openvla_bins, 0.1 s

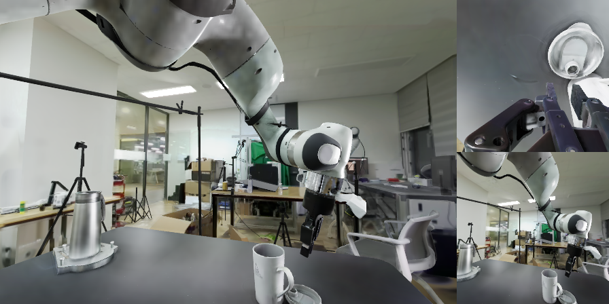R 217 270 510, -19 98 8, -62 -6 -78, 20. Camera 353, 0 -100 8

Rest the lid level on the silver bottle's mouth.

125 138 128 128 128 129 60
